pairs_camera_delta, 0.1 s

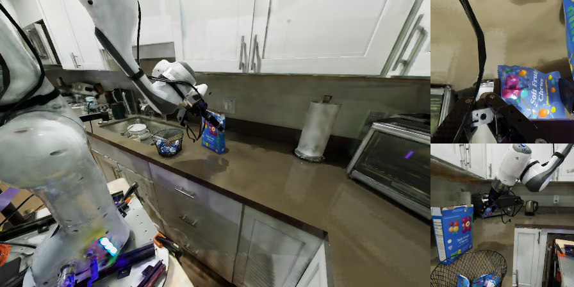R 17 -78 694, 65 58 50, -32 -38 87, 66. Camera 448, 1 -89 -45

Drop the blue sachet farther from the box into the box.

position x=-30 y=-72 z=-22 rotation rx=+7.0 ry=+8.0 rz=-10.8 grip=-27
